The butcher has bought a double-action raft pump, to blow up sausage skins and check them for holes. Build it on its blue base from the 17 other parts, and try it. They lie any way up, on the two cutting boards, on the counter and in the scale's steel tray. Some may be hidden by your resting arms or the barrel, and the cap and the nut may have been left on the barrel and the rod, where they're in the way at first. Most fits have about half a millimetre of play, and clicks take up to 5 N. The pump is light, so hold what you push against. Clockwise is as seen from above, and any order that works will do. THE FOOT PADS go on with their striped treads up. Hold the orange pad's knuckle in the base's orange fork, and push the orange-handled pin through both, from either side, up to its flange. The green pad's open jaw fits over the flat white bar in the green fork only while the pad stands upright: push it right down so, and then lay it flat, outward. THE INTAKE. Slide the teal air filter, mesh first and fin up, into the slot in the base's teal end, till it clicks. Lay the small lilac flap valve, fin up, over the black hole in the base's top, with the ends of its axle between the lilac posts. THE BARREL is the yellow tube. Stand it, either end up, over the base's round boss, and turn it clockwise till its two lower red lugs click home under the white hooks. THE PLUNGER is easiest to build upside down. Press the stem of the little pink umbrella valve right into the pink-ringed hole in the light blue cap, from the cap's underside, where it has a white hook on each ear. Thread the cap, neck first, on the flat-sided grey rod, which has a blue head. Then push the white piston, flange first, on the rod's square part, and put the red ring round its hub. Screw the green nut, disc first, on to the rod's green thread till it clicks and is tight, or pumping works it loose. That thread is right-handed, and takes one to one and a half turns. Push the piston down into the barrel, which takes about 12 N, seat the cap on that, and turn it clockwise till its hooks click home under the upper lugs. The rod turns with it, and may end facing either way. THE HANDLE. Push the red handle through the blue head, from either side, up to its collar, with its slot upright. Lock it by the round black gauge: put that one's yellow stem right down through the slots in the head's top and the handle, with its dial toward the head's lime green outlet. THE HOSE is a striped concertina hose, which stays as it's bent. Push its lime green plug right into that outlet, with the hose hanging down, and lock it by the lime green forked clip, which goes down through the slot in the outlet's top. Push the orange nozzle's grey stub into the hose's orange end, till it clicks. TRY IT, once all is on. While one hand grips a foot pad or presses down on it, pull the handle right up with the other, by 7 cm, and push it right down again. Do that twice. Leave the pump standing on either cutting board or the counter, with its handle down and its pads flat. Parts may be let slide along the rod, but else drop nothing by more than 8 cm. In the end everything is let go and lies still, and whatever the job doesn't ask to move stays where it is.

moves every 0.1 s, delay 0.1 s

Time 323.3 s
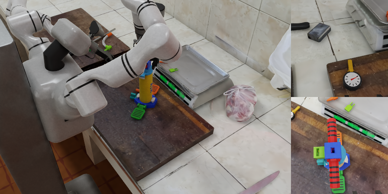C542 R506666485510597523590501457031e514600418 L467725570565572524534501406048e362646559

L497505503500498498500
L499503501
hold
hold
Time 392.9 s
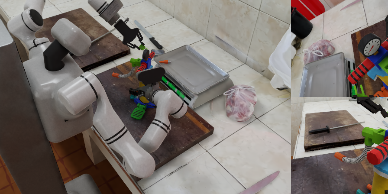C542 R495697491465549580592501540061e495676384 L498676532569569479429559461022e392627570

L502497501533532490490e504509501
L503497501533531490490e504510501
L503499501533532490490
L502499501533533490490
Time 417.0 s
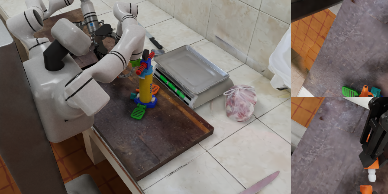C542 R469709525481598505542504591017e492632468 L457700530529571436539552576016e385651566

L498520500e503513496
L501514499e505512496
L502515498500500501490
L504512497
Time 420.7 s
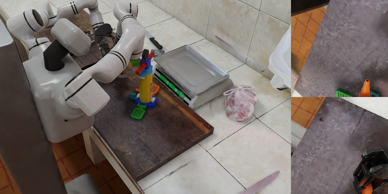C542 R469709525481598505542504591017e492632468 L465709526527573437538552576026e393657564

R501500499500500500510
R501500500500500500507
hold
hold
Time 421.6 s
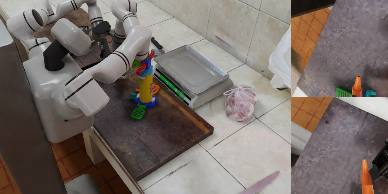C542 R467703520480598508543502590027e499631463 L462704531526571435534556575026e393654566

R489494467508500504500 L503482511491493506500
R498502468509501503500 L507483508492492506500
R508512469510501502500 L511484506492491507500
R512515470509502501500 L511485505493492506500
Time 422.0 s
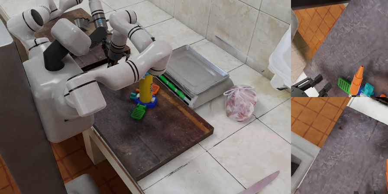C542 R464702508475595520543493590027e512636448 L464697536527566430519568571026e397650567

R516518477508502500535 L513487503495492506508
R522522482507502500535e512528456 L516488501495491506508
R526524484506503499523e508529455 L518487500495491506506
R525524485506500497506 L521488500496490507500
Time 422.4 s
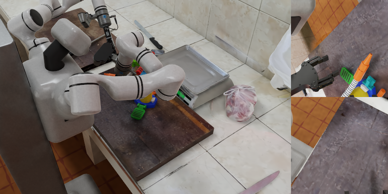C542 R471710499476592531545482587058e519645430 L469692537530563429502574567032e402647568

R525524486507497494500 L524487498496490507500
R522521488506497494500 L521488498497491505500
R512512493507480490500 L524487498496489506500
R503503497508462484500 L529486497495487508500
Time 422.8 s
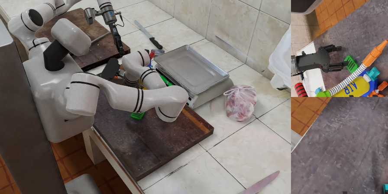C542 R479718494481591538534470589061e520652417 L478688537534563430484577562033e407644568

R500500500509458482500 L533484496494486509500
R501500501509458482500 L533484496494486509500
R508506498506471484500 L533484496494486508500
R515511496504485487500e499505493 L534484495494485508500
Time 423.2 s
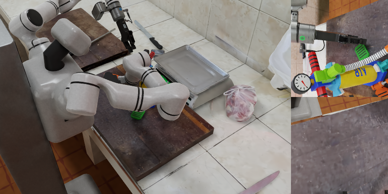C542 R480719494482591538471458586061e521649415 L490682536540563433460577549033e413640567

R514511495503488487500e499506495 L534487493496485508500
R509509496502488488500 L536490492497485507500
R506506499501487488500 L533497488501487505500
R506504500501489490500 L528502486505489503500
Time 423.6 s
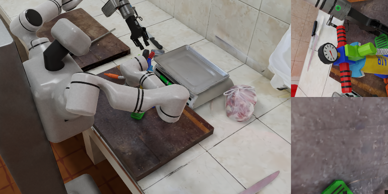C542 R486723492492592539448463577061e521649414 L504678534547565440440573532033e418637566

R504503500501491492500 L520503487505492501500
R505505499500490491500 L510501493503497500500e503505498
R507505499499487488500 L503500498e503505498
R507505499499486487500 L500500497
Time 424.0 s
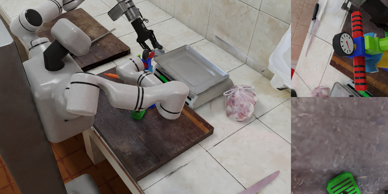C542 R489725492499592539432471568061e521648417 L510679531551569448435570530033e419638565

R507505500500486487500
R503504500500492493500
R503503500499493494500
R504503500499491492500
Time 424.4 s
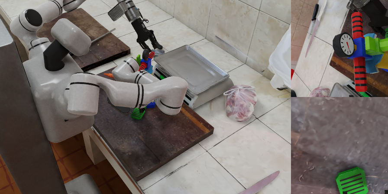C542 R491727491507592538419483556061e521647420 L510679530550569448435570530033e420638565

R505503500499492492500
R504504500499492492500
R504504500499491491500
R503504500498490491500
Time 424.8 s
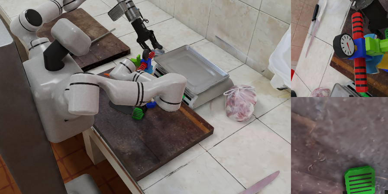C542 R494729491514592537412494547061e521647423 L510679530550569448436570530033e420638565

R501502500499494495500
hold
hold
hold
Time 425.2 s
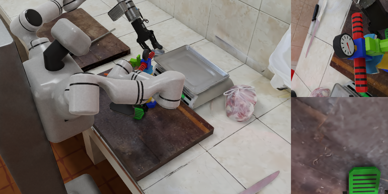C542 R495729491517591537409500541061e520647426 L510679530550569448436570530033e419638565

hold
R500504501 L494499490
R501508503 L488497480
R501506503 L489498485
R501506503 L492499488
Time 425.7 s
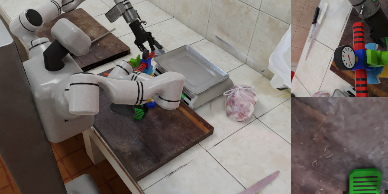C542 R495731492517591537409500541061e520648426 L507678525550569447435570530033e417639566

R502507504 L494501488
R502507503 L495501487
R501505503 L500504493
R500504502 L503506495
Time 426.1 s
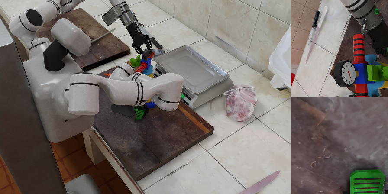C542 R495734493517591537409500541061e520649426 L505678520551568447436570530033e415640566

R500504502 L504507496
R501504502 L503506495
R501502501 L504506496
L504505496
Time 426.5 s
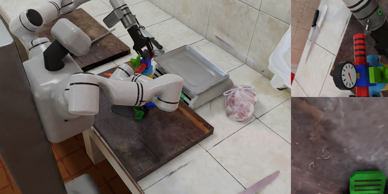C542 R495735493517591537409500541061e519650426 L507680518551569448436570530033e415641566

L504505496
L502504498
R500500501500500500474 L501502499500499500474
R500500501500500500474 L500501500500499500474
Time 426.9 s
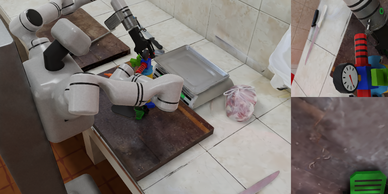C542 R495735493517591537409500541056e519650426 L508682517551568448436571530029e416642565

R500500500500500500484 L500501501500500500484
R500500501500500500487 L501500501500500500489
R500500500500500500487 L500501501500500500489
R500500500500500500487 L500500500500500500489
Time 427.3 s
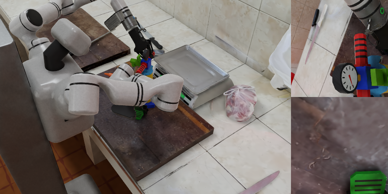C542 R495735493517591537409500541049e519650426 L508682517551568448436571529020e416642566

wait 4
L500492500
L500483500
L501473500
L502467499
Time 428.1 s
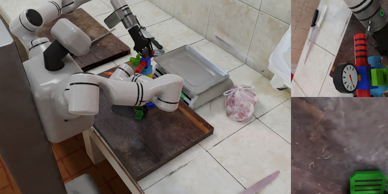C542 R495735494517591538409500541049e519650426 L507679518550570448434569530020e417640566

L504463498
L503466498
L503472499
L504475499
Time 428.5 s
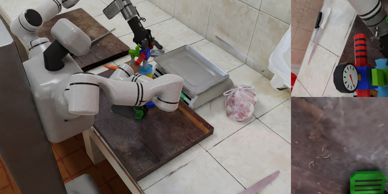C542 R495735494517591538409500541049e519650426 L507669518550570448434569530019e419634566

L503480499
L503482498
L503488498
L503490498
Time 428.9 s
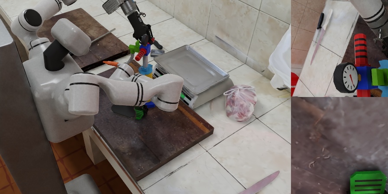C542 R495735494517591537409500541049e519650426 L507665518549570449434569531019e420631565

L503491498
L503491498
L503491498
L503491498
L503494498
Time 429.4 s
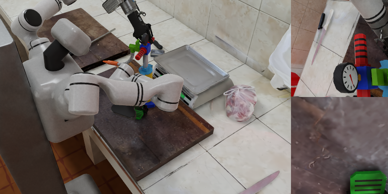C542 R495735494517591537409500541049e519650426 L507664518550570448435569530019e420630565

L502496499
L502497499
L501498499
L501498499
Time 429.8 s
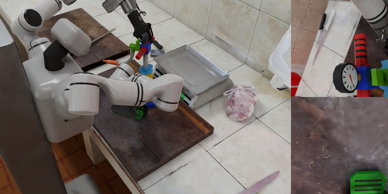C542 R496735494517591538409500541049e519650426 L507663517550569448435570530019e420630565

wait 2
L501506500
L501514500
L499522500
L497528501
L495533502502501502490
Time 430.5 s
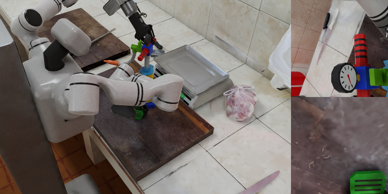C542 R495735493517591537409500541049e519650426 L509665517553566447437573528019e419633566

L494537503502501503490
L493536503502500504490
L493535502502500504490
L493531502502501503490
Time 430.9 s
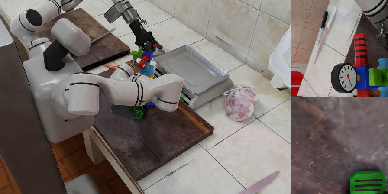C542 R495735493517591537409500541049e519650426 L509673517553566447438573527020e417639566

L493529502502501503490
L494525502502501504490
L494523502503501504490
L493518502503501503490
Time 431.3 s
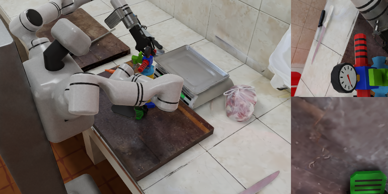C542 R495735494517591537409500541049e519650426 L510678517553566447438573527019e416642566

L493516502503501503490
L493507503502501504490
L493497503502501504490
L494487502502501503490
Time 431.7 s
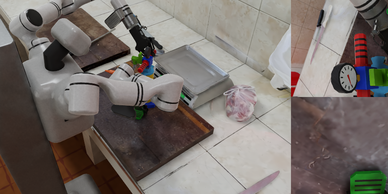C542 R495735494517591537409500541049e519650426 L509678517553567447437572528019e417641565

L495479501e507488499
L497476500
L498479500
L497484501
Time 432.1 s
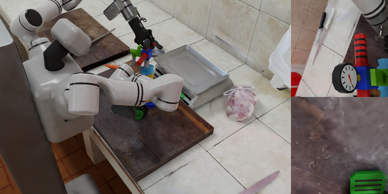C542 R495735494517591537409500541049e519650426 L508669517552568447436571529019e419636565

L497486501
L497492501
L498494501
L498499501
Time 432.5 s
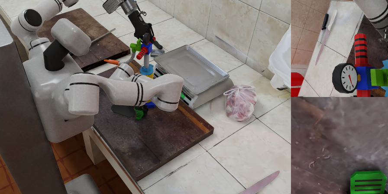C542 R496735494517591538409500541049e519650426 L508663517551568447436571530019e420632565

hold
hold
hold
hold
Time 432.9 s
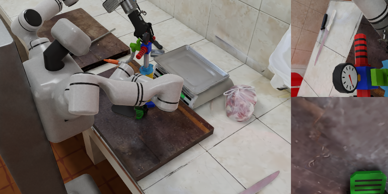C542 R496735494517591538409500541049e519650426 L508662517551568448436571530019e420632565

hold
L499509500
L499516500
L499523501
L498528501
L496532502
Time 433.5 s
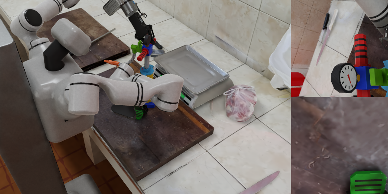C542 R495735494517591537409500541049e519650426 L509665517553566447437573528019e419635565

L494534502502500503490
L494526502502500503490
L494524502502501503490
L494525502502501502490
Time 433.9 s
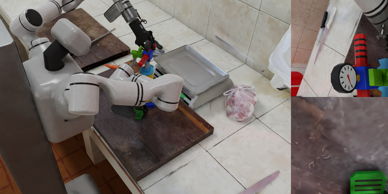C542 R495735493517591537409500541049e519650426 L509671517553566447437573528019e418639565

L494527503502500503490
L494520502502501503490
L495518502502501503490
L495519502502501503490
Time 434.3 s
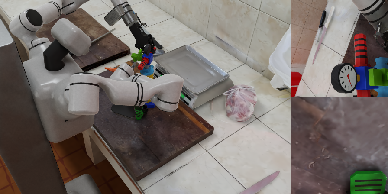C542 R495735493517591537409500541049e519650426 L509675516553566447437573528019e417642565

L494521502503501503490
L494518502502500503490
L494519503502500503490
L494520503502501503490
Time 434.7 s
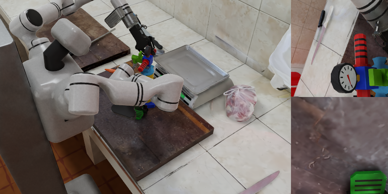C542 R495735493517591537409500541049e519650426 L509678516553566447437573527019e417643565

L494519502503501503490
L494515502502501502490
L494514502502501502490
L494513502502500503490
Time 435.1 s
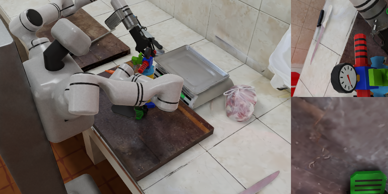C542 R495735493517591537409500541049e519650426 L509679517553566447437573528020e417644565

L494512502502501503490
L494512502503501503490
L495510501502500502490
L498503500
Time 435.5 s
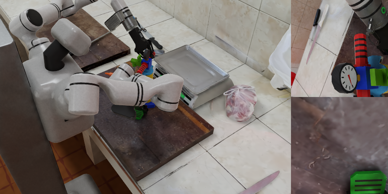C542 R495735493517591537409500541049e519650426 L508682517552568448436571529020e416644565

L498503501
L499503501
L499503501
L499502501
L498502501
L498503501
L499503501
L499502501
L498502500
R500500501500500500514 L498502500501500501523
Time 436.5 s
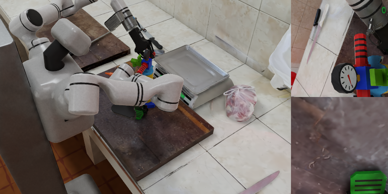C542 R495735493517591537409500541049e519650426 L508682517552567448436572529020e416644565

R500500501500500500513 L499502500501500501523
R500500501500500500510 L500500500500501500518
R501499501 L502497499
R501499501 L501498499
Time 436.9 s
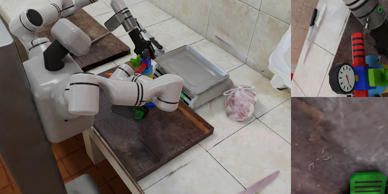C542 R495735493516591537409500541060e519650426 L508683517551569448436570530041e416644565

L501498499
L501498499
R500492498 L496493504
R499486494 L491487509
